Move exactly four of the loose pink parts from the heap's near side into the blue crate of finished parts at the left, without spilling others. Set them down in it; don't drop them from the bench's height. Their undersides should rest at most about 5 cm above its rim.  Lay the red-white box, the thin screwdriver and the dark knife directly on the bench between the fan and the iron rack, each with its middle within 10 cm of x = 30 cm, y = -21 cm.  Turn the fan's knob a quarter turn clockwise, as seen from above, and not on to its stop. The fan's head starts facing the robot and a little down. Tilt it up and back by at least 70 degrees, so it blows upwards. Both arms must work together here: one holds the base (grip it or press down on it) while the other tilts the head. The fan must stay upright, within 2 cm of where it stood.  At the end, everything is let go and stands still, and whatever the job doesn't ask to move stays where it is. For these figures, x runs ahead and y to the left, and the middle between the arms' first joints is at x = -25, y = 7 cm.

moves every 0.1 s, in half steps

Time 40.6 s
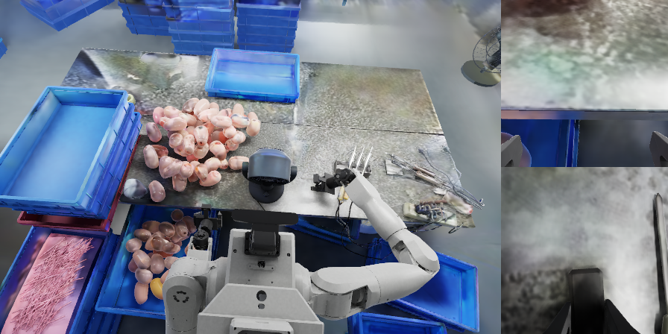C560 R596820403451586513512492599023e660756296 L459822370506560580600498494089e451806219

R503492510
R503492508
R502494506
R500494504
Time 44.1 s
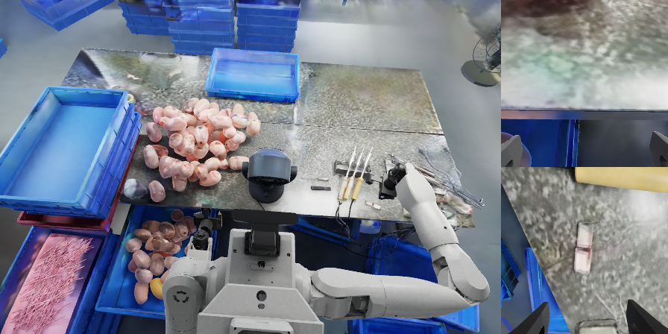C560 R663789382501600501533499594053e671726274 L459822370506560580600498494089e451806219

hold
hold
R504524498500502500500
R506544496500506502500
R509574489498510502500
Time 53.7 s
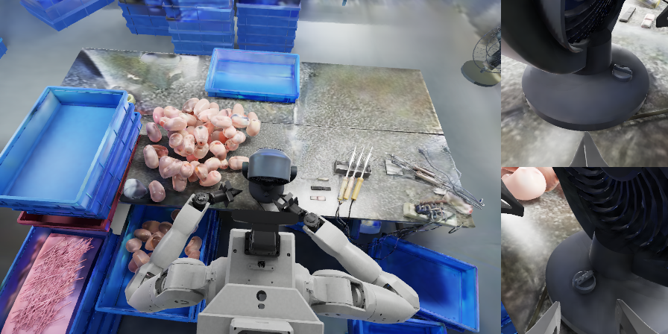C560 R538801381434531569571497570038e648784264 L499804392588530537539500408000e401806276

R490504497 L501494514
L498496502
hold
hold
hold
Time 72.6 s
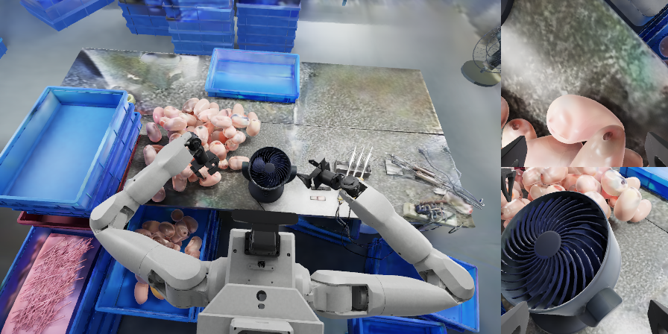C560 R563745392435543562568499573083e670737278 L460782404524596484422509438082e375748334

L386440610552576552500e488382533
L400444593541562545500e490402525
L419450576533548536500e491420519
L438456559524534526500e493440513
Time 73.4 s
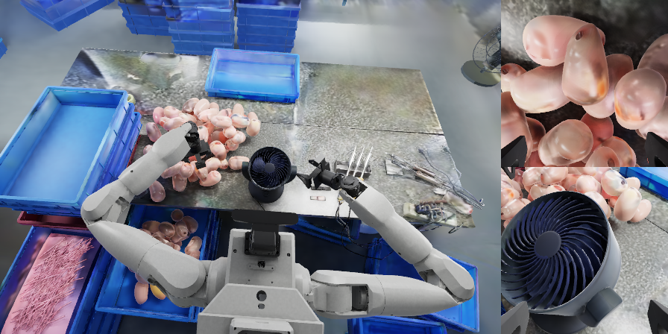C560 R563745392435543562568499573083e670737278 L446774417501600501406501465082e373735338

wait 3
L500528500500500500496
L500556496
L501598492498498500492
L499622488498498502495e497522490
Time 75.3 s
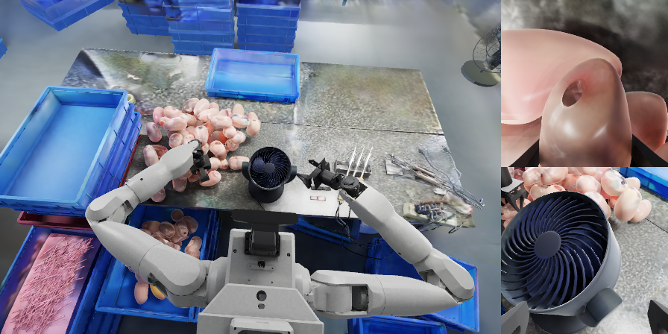C560 R563745392434543562568499573083e670737278 L447804417501600501407501464053e374742336

hold
hold
hold
L502476494
L503450488
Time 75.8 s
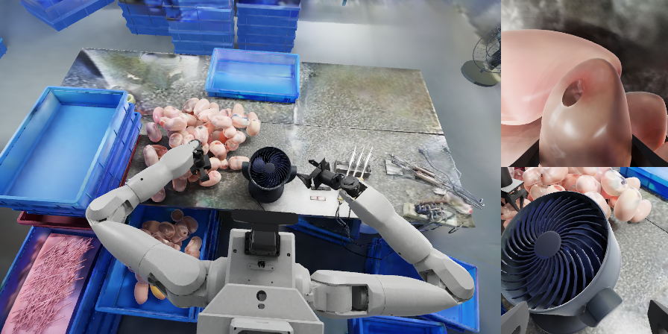C560 R563745392434543562568499573083e670737278 L446803416499600499407499464053e373741336

L500422466498502498490
L503400456502502494490
L493412426499506490490
L481442401497508488490
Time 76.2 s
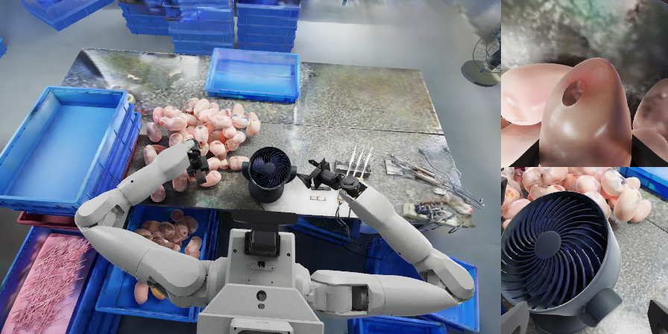C560 R563745392434543562568499573083e670737278 L446789403503600496405501468052e368735329

L471484374491510489490
L466504366489510489490
L470514362489512489490
L470516360489510489490
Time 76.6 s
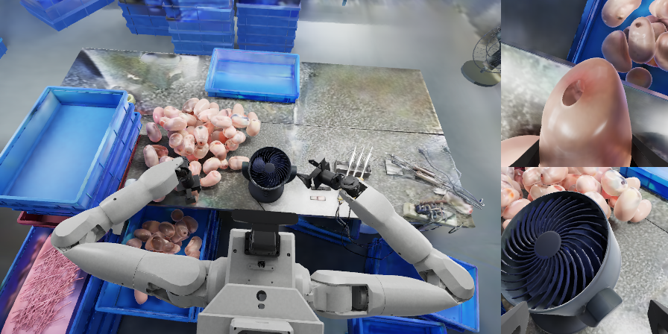C560 R563745392434543562568499573083e670737278 L440792377508599487403505475052e358730309

L470520360489510489490
L470524358487510489490
L469534354487510489490e475452379
L472538356487510489490e484446383
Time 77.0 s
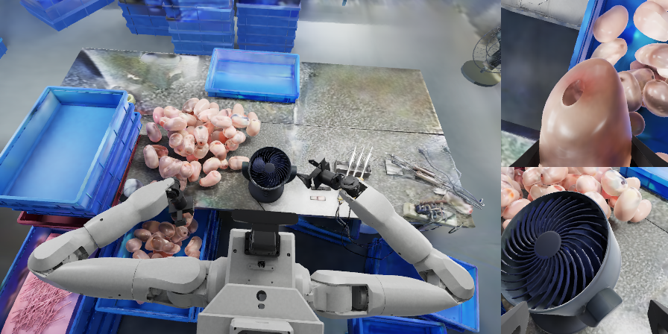C560 R563745392434543562568499573083e670737278 L435797351514597478402510482052e353723289

L472544356487510491490e490442390
L471550354485510493490
L474554360485508493490
L477552371487506493490
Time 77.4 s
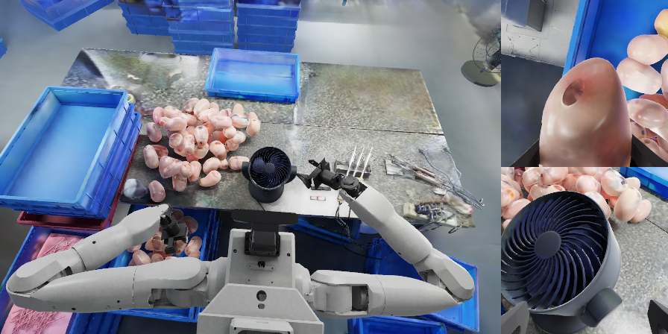C560 R563745392434543562568499573083e670737278 L429809323516593468402513488052e352713271

L479556381487506493490
L480560383489508493490e506450473
L482564385489508493490e506452494
L485576371487508491490e503456510
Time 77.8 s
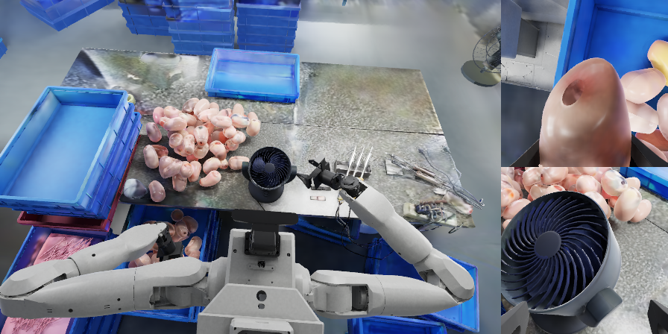C560 R563745392434543562568499573083e670737278 L425819307517591463402515492052e352707265

L479588349483508493490e501464518
L474594337483508493490e500474526
L479584351483508493490e498482532
L482574367485508493490e499492536
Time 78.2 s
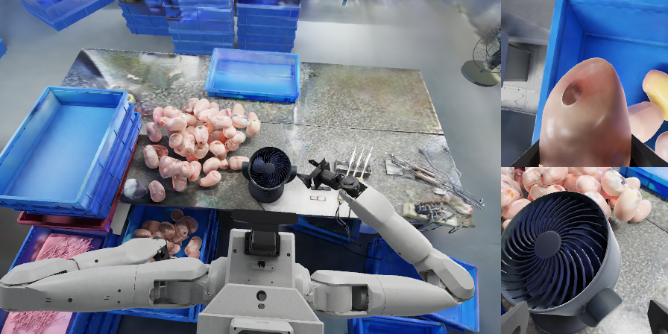C560 R563745392434543562568499573083e670737278 L421830291517589458401515494052e352703267

L491554396489506493490e498496530
L501534426491504493490e498500522
L503518456494502494490
L507504485
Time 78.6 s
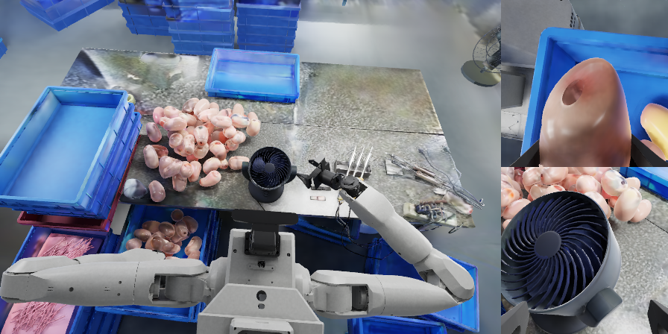C560 R563745392434543562568499573083e670737278 L419836278517586453402517496052e352703270

L510496505
L511496509
L511496507
L511496507
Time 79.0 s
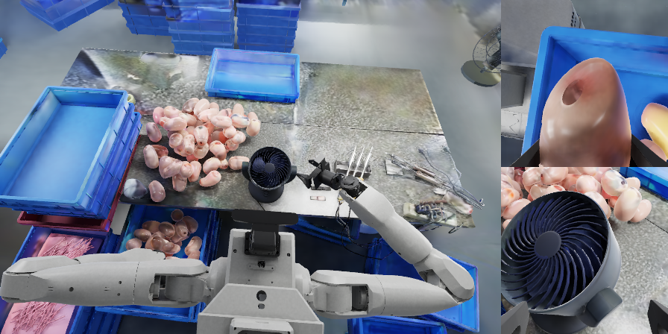C560 R563745392434543562568499573083e670737278 L419836279517586453402517495052e352703270

L508496505
L506498502
hold
hold
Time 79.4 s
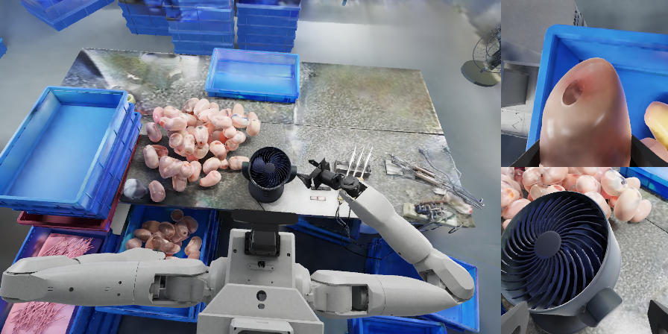C560 R563745392434543562568499573083e670737278 L420835279518586453402518495052e352704270

hold
L502522500
L502544500
L506578500
L508600493e496588550
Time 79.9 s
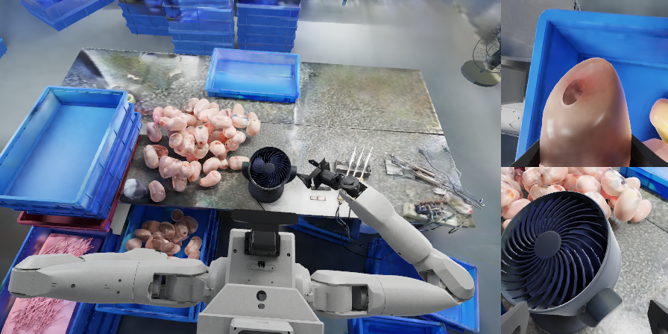C560 R563745392434543562568499573083e670737278 L421845281518587454402518495052e352712274

L511616483e500604550
L516632473e507620544
L515646461e513630535
L521642458e518630525
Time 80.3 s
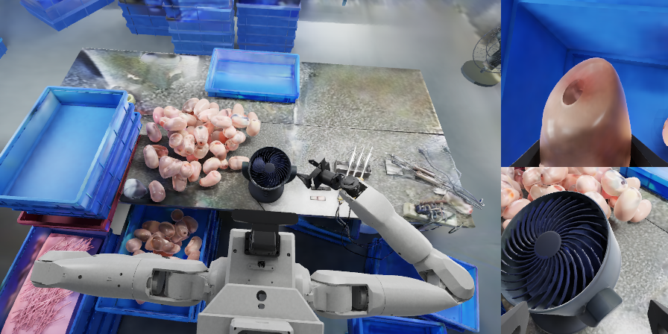C560 R563745392434543562568499573083e670737278 L422865278518587454402518496052e352729281

L520614465e517606515
L518596465e518588505
L506566466
L502538476
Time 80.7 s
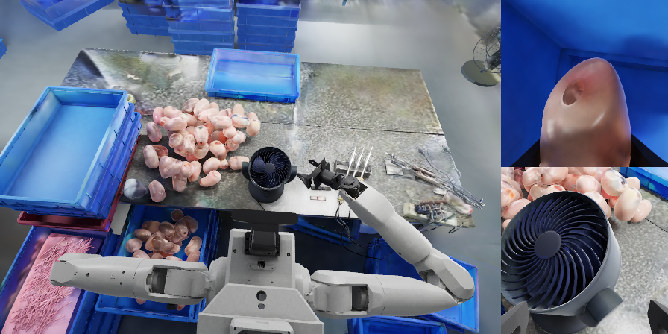C560 R563745392434543562568499573083e670737278 L425881273519586453402519496052e355744282

L499524492
L496524502
L498520502
L500516500
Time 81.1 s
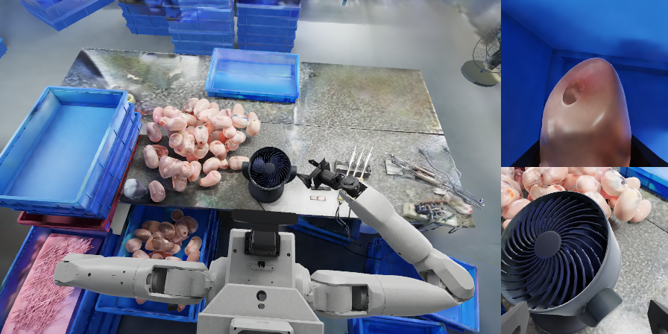C560 R563745392434543562568499573083e670737278 L424884273519586453402519495052e356747282

L500510498
L498504498
L496502498
L496502498
L498504498
L496504500
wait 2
L500500498500500500521
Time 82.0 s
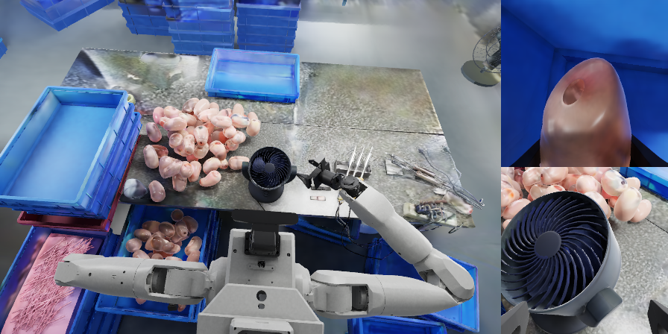C560 R563745392434543562568499573083e670737278 L425885273519586453402519495052e356747283

L500500500500500500521
L500500500500500500519
hold
hold
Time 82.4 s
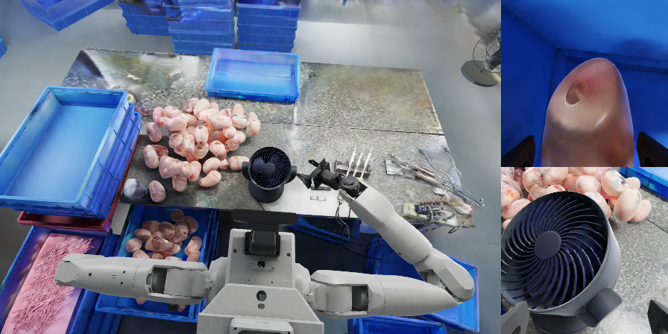C560 R563745392434543562568499573083e670737278 L425885273519586453402519495071e356747283

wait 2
L495476512
L490452527
L481418549502498502500
L473398572506498504500
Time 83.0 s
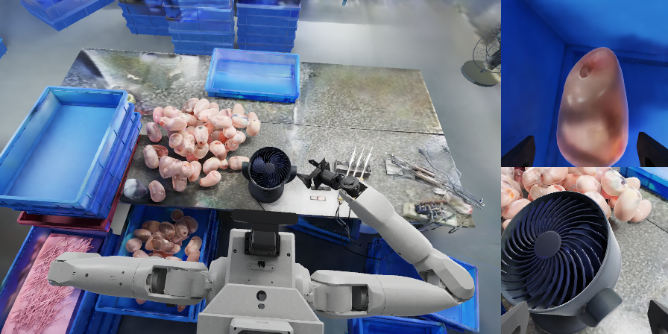C560 R563745392434543562568499573083e670737278 L424875278520586453402519495071e354739282

L478384584510494503500
L482380586512492505500
L488382589515490507500
L497384594519490507500
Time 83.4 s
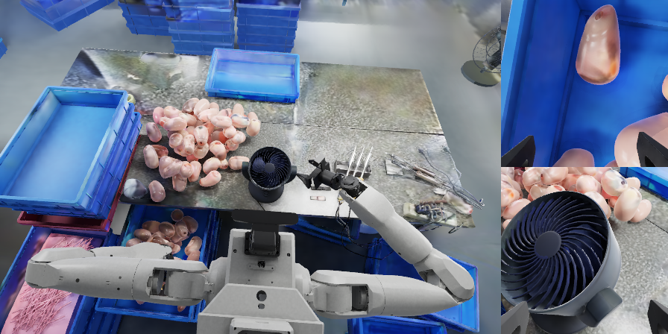C560 R563745392434543562568499573083e670737278 L422852295520590462402517490071e352720280

L503386598521488507506
L505388598521486507506
L503388598521486509506e505420490
L503390600521486511500e508426493
